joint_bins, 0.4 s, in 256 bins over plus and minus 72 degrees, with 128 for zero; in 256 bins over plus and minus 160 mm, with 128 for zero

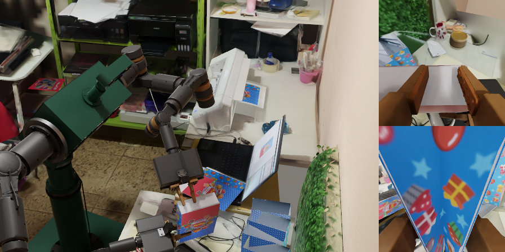R joints 9 48 145 103 -83 -58 -26, 641 -166 138, 72 69 1, 68 -71 -21, 23. L joints -53 105 5 -79 -50 52 -68, 655 -175 284, 60 -60 -52, -72 -69 -4, 27. Base. Camera 1088 -1112 1283, -34 74 -58, 91 42 0

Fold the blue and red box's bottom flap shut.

127 128 128 128 128 128 128 0 128 128 128 127 128 128 127 94 128 128 128
